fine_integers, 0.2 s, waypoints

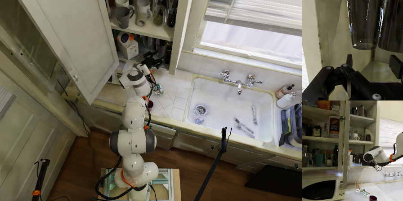R 737 -151 497, 70 -72 0, 72 70 0, 64. Camera -132 -81 1507, 46 0 -89, -1 -100 0
73734,-15063,49669,6291,14782,-6212,6374

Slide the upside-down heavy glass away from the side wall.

74818,-16444,49792,6299,14778,-6258,6409
